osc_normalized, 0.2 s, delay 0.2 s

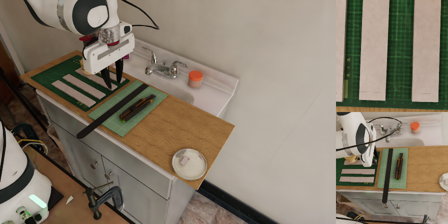R 413 46 62, 0 0 -100, 100 0 0, 40. Camera -36 -420 533, 63 34 -70, 53 -85 7

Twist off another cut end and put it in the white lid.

[0.002, 0.001, -0.027, 0.000, 0.000, 0.000, 0.02]
